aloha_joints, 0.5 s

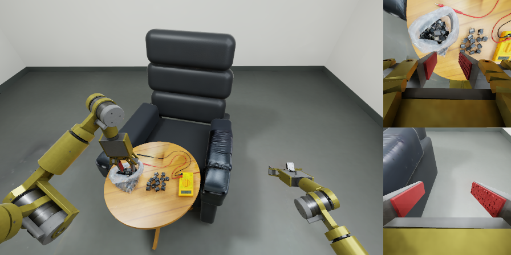R joints -100 90 -105 102 -20 -45 -158, 571 -430 56, 75 -3 -66, -2 -100 1, 83. L joints -126 -92 128 -84 -21 113 -42, 502 283 161, 0 -1 -100, 0 -100 1, 43. Torso joints 134. Base. Camera 61 0 839, 71 0 -70, 0 -100 0
[-2.191, -1.610, 2.227, -1.474, -0.374, 1.979, -0.729, 0.52, -1.754, 1.578, -1.827, 1.772, -0.353, -0.790, -2.754, 1.00, 0.134, 0.000, 0.000, 0.000]

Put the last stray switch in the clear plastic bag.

done
